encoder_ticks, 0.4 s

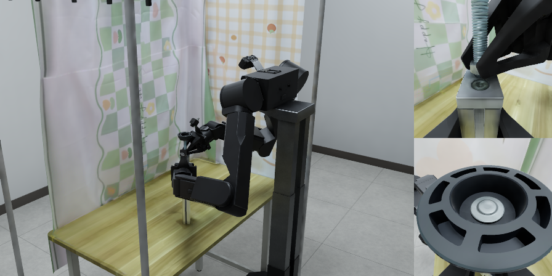R joints -22 6 62 -111 -26 4 47, 274 184 324, 25 89 -39, 96 -27 0, 19. L joints -22 -37 -1 104 24 -45 15, 273 187 266, 55 -83 0, -83 -55 0, 30. Camera -742 1464 979, 54 -77 -34, -82 -58 0
1795,2119,2754,791,1749,2097,2584,19,1800,1628,2039,3236,2316,1533,2220,30

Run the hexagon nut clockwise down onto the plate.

1926,2037,2766,765,1977,1928,2637,12,1798,1628,2034,3240,2317,1534,2216,0
